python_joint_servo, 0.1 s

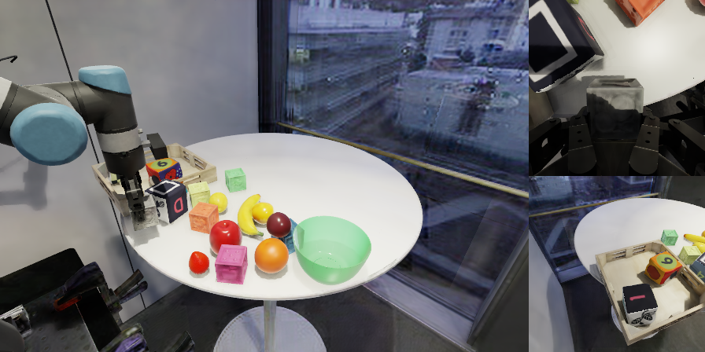R joints -188 -103 140 -127 -90 9, 330 91 84, -1 1 -100, -29 -96 -1, 45. Camera 162 -475 452, 63 61 -48, 70 -72 0
arm.servo_j([-3.277, -1.798, 2.444, -2.209, -1.565, 0.159])
arm.gripper.move(0.045)

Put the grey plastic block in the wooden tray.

arm.servo_j([-3.278, -1.832, 2.418, -2.152, -1.565, 0.158])
arm.gripper.move(0.005)
